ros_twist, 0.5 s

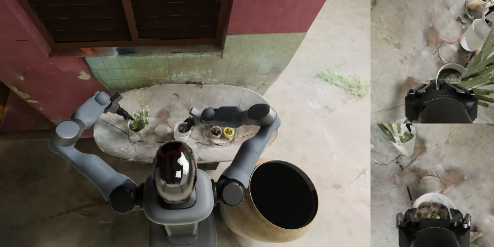R 515 -36 152, 23 54 -81, 91 -42 -2, 84. L 566 302 191, 9 -40 -91, -79 -59 18, 8. Camera -142 -18 1338, 50 -3 -87, -5 -100 0

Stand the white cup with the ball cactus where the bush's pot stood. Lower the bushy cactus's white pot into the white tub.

right_twist: {linear: {x: -0.003, y: -0.008, z: 0.087}, angular: {x: 0.00, y: 0.01, z: 0.00}}
right_gripper: {position: 0.103}
left_twist: {linear: {x: -0.184, y: 0.089, z: 0.049}, angular: {x: 0.00, y: 0.01, z: 0.01}}
left_gripper: {position: 0.000}
